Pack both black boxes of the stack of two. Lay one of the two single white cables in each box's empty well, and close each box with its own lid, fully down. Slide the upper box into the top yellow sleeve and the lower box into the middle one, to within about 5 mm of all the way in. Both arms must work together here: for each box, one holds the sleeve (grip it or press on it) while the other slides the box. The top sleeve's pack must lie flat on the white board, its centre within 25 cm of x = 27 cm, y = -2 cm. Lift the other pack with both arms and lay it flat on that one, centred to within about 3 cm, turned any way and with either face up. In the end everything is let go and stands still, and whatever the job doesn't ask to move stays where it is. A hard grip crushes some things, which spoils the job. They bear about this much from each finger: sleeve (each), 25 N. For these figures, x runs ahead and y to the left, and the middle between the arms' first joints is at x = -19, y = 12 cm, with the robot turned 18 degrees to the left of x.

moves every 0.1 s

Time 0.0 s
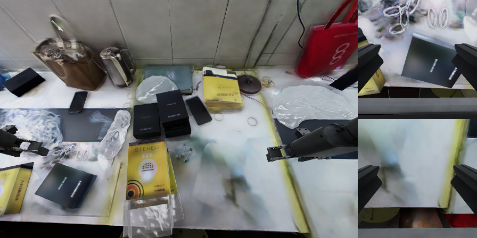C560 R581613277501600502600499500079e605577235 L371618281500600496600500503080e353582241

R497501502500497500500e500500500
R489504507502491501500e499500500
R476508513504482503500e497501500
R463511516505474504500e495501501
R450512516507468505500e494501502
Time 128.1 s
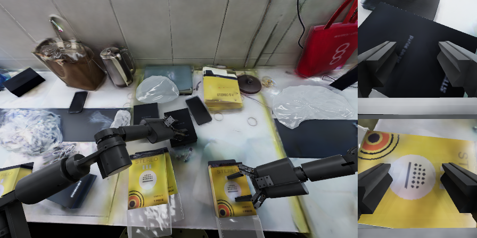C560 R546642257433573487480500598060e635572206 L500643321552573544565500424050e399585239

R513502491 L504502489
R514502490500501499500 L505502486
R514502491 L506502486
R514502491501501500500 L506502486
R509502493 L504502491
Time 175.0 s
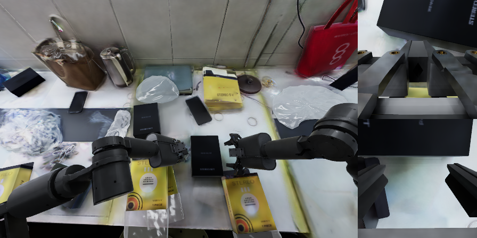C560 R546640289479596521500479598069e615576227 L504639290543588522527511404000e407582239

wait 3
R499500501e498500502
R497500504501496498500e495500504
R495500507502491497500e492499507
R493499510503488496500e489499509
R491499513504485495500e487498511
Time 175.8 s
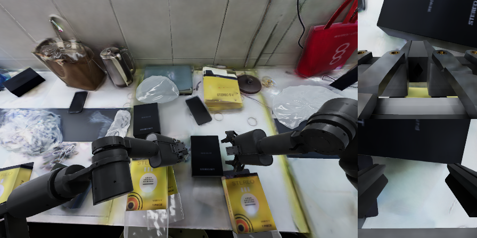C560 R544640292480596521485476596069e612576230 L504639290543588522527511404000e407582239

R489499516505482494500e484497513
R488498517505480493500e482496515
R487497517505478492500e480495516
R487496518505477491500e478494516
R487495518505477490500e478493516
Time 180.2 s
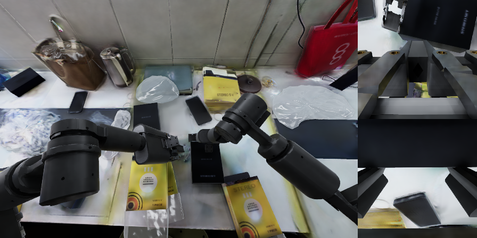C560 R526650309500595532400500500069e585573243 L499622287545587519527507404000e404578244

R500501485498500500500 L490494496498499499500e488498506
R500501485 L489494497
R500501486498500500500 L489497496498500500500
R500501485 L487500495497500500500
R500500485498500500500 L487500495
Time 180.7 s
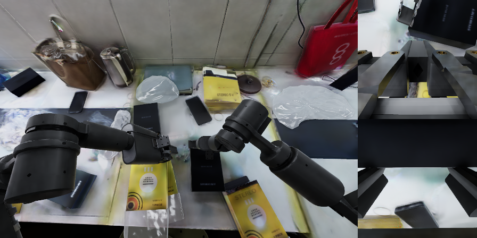C560 R525650301500596529400500500069e587575242 L493620285545588516527503404000e398578246

R501501485 L487500495498500499500
R501501485498500500500 L487501495497499499500
R500501485 L486501495
R500501485498500500500 L486500495498500500500
R500501485498500500500 L487501495497500499500
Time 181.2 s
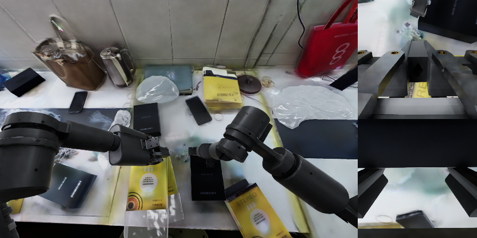C560 R525650294499597526400499500069e588576241 L486620283546588513528499404000e393580245

R501501485498501499500 L488501495
R500501485498501499500 L487501495498500500500e487502501
R500500486498500500500 L487500495497500500500e487501502
R500500485 L486500495
R500501485498500500500 L487500495498499499500
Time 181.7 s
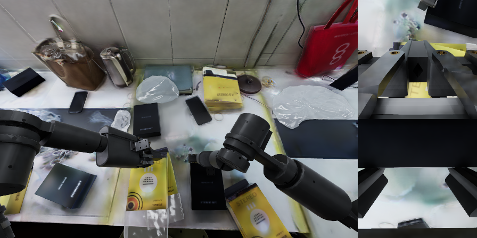C560 R525650286500597523400500500069e589577240 L480620280547588509528495404000e387582245

R500501485 L487501495497499499500
R500500485498500500500 L487501495
R500500486 L487501495498500500500
R501501486498500500500 L487501495498500500500
R501501485 L487500495498499499500
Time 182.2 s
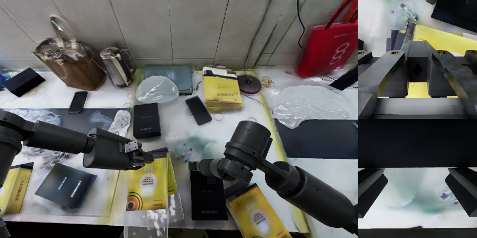C560 R525651279500598520400500500069e590578238 L473620278548588506529491405000e382584244

R500501485498501500500 L487500495497499499500
R500501485 L486501494
R500501485498500500500 L486501494498500500500
R500500485 L487501495497500500500
R500500485498500500500 L487500495497500499500
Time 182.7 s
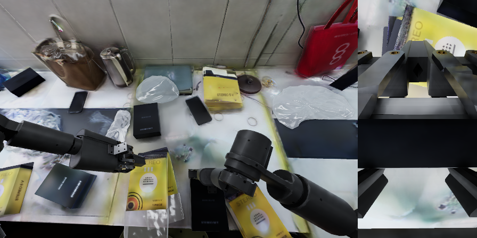C560 R525651271500599517400500501069e591580237 L466620275548588502530486406000e377586243

R500501485 L487500495
R500501486498500500500 L487501495498499500500
R500501485 L487501495497499500500
R500500485498500500500 L487501495
R500500485 L487500495498500499500
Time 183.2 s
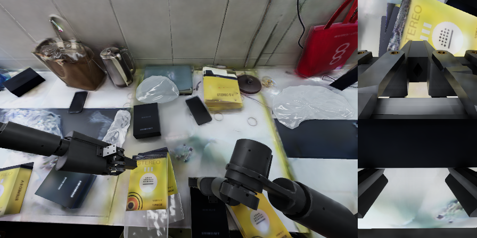C560 R524651264500599514400500500069e591581236 L459620273549587499531482407000e371587241

R500501485498500500500 L487500495
R500501485498500500500 L486501495498500499500
R500501485498500500500e502497502 L486501494497500499500
R500501486498500500500e502496503 L487500495497499500500
R501500495 L488500495
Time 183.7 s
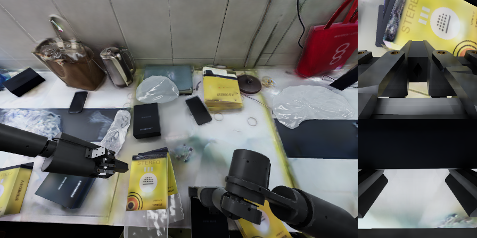C560 R524652256500599510400500500069e592581235 L452620270550587496531478407000e366588239

R500499504 L489501496498500500500
R500500506 L490501496e487498499
R500500504 L493500497e489498499
R500496502500500500476 L497500499
R500493501500500500476
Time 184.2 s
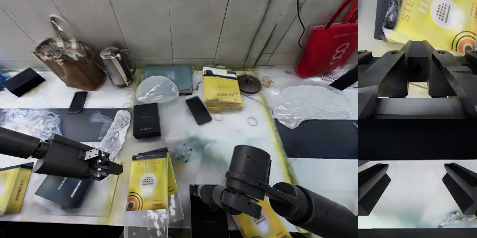C560 R525651258500599510400500501054e592580236 L448621269550587495531476408000e362588238

R500493501500500500482
R500494501e500491507
R500494501500501500505e501490508
R500494501
R500495500
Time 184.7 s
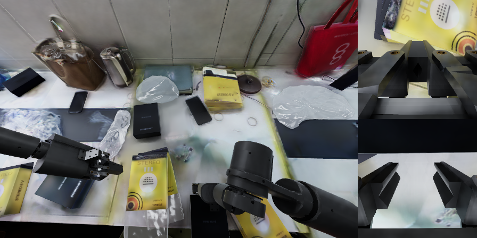C560 R525648258500599510400500501042e592577238 L448621269550587495531476408000e362588238

R500496500
R500496500
R500496500
R500497501 Le495497502
R500497501 Le494497502
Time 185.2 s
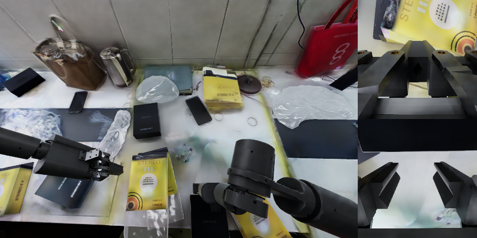C560 R525646258500599510400500501042e592576239 L448621269550586494531476408000e361588239

R500497500e501492505
R500498500e502491506
R500498501
R500497501
R500498500
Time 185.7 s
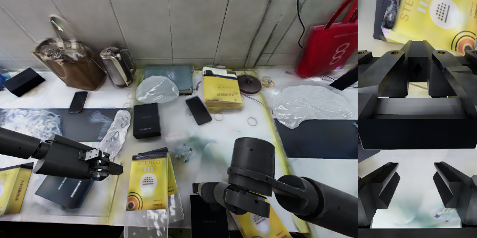C560 R524644259500599510400500501042e592574241 L448621269550586494531476408000e361587239

R500498500
R500497500
R500497500
R500498500
R501498500e502492505
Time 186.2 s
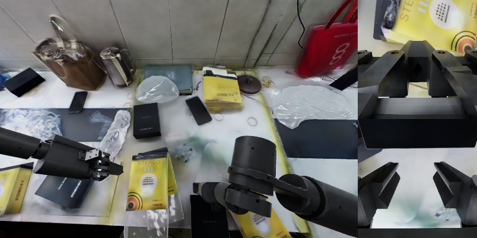C560 R525643259500599510400500501042e592573241 L448621269550586494531476408000e361587239

Re502493504
Le495497501
Le495497501
hold
hold
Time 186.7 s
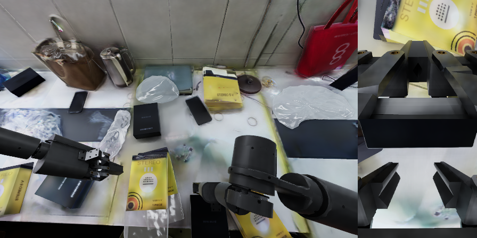C560 R525643259500599510400500501042e592572242 L448621269550586494531476408000e360587239

hold
R498500500500501500500e498500500
R493498501499505502500e497502500
R487495502499511505500e495504499
R482493503499516507500e494506497
R478492504498520508500e492508497
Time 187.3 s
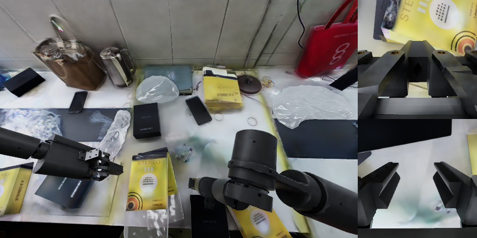C560 R519640260494599510402493520042e590573242 L448621269550586494531476408000e360586239

R474490505497524510500e490509496
R472488506496526511500e489511495
R472486507495528512500e488511495
R472485507493530512500e488511495
R473485508492531512500e487511494
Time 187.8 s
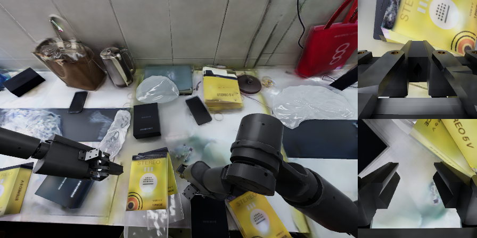C560 R505633264478597508430478568042e584579240 L448621269550586494531476408000e360586239

R474485509492530512500e487510494
R477485508491529511500e488510494
R481486508490528510500e489509494
R483487508490525509500e490508495
R486489508491521508500e492507495
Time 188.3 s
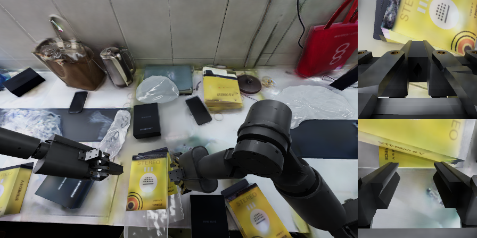C560 R494626269463593507478484596042e579583237 L448621269550586494531476408000e360586239

R489491507493517507500e494506495
R493494505495513505500e496505496
R496496503497508503500e497503498
R498498501499503501500e499501499
hold
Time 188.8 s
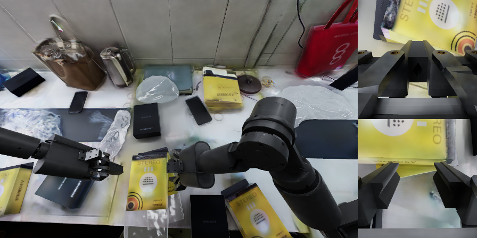C560 R492624271459591507495489599043e577585236 L448621269550586494531476408000e360586239

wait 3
R503502499499499500500e503500500
R511508496498496499500e509501498
R522515492497493498500e518502496
R532520487495491498500e527502494
R541522483493489499500e534501492
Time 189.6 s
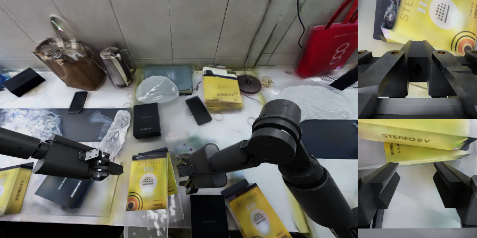C560 R502630266460592498483495598043e586585234 L448621269550586494531476408000e360586239

R548522480492488499500e539499490
R552520478491487501500e542497488
R555516476491487503500e545495485
R556511475491488504500e547492483
R556506476492489506500e546489481
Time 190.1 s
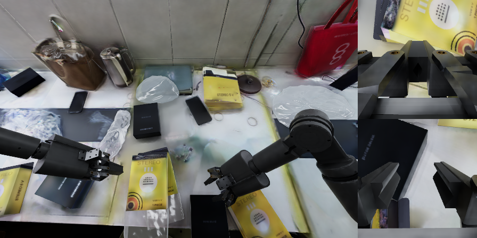C560 R529638254459587474459507591043e608583226 L448621269550586494531476408000e360586239

R554500478493490508500e545487479
R550495480495492509500e542484479
R545490483497494510500e538483479
R540488486498495509500e533482481
R534488490499496508500e527483484
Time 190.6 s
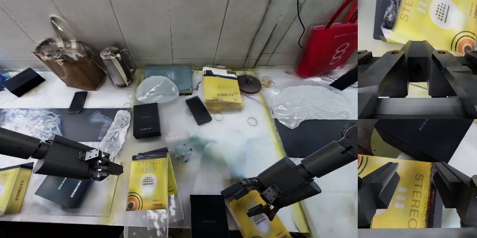C560 R552634244449578462445504583043e627575216 L448621269550586494531476408000e360586239

R528488493500497507500e521485486
R520490495500499505500e516488490
R512494497500500503500e509493494
R505498499e503497498
hold
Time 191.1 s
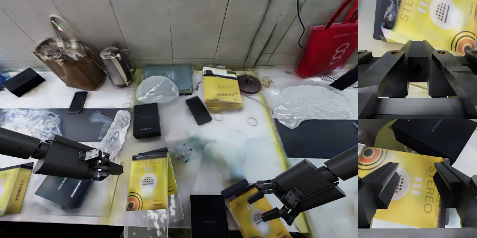C560 R559631242445574462443500582043e633571211 L448621269550586494531476408000e360586239

hold
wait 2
R500508500e498503500
R500522500e495508499
R499525499e494509498
R499514499e497505500
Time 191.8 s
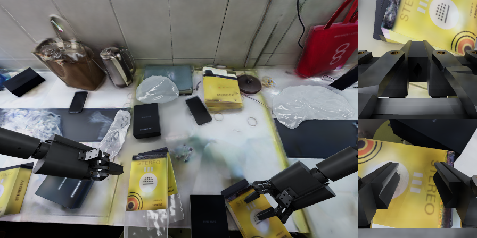C560 R559637242445574462443500582043e632573210 L448621269550586494531476408000e360586239

R500503500
hold
hold
hold
R500506498500500500517
R500511496500500500517
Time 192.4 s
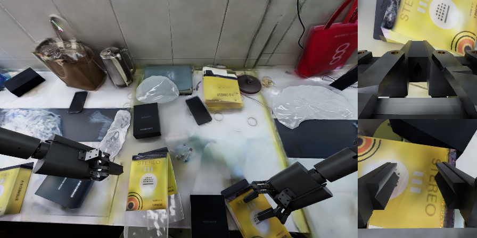C560 R559639242444574462443500582051e632573210 L448621269550586494531476408000e360586239

R500512495500500500513
R501508498
R502505501
R502504502
R502504501
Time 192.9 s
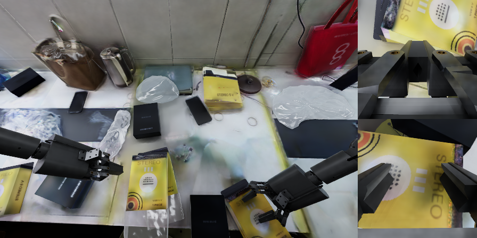C560 R559642241444573461443500582058e631575209 L448621269550586494531476408000e360586239

R502504502
R502503503
R502503504500502499500
R501503506500504499500
R501502509501506500500
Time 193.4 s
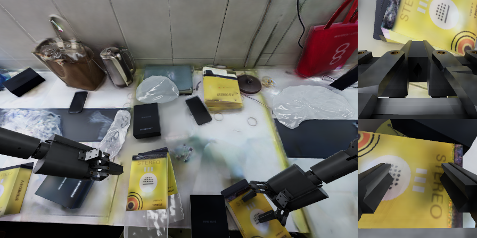C560 R559642242443572462444500583059e631575209 L448621269550586494531476408000e360586239

R501502511501509500500
R502502511500510499500
R502503512500509499500
R502503513501510499500
R502502512501510499500
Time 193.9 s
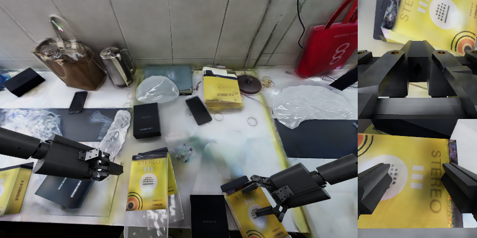C560 R559642247437573472459500591061e634574205 L448621269550586494531476408000e360586239

R503503513501510499500
R502502512500509499500
R502502511500509499500
R502502512500510500500
R502502511500510500500
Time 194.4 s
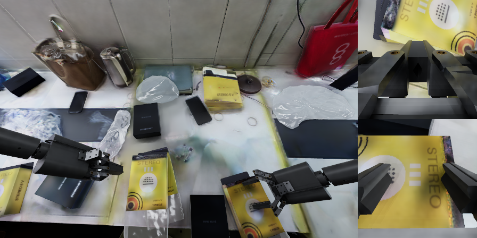C560 R559642253433572483476500597061e637573201 L448621269550586494531476408000e360586239

R502502511500510499500
R502502510501508499500
R502502508501507499500
R499498504500504499500
R496493501
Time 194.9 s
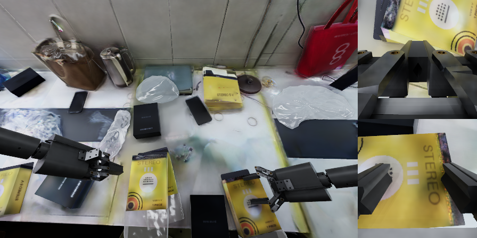C560 R560642256433573491487500599061e639571198 L448621269550586494531476408000e360586239

R498489501500501500485
R500487500500500500485
R501486500500500500489
R501486501
R502486500
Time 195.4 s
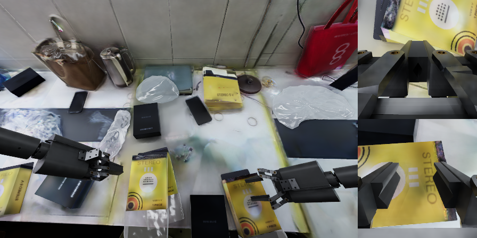C560 R560636256433574491488501599042e640568198 L448621269550586494531476408000e360586239

R502486500
R501492500
R500498500
hold
hold
R497505499500496500510
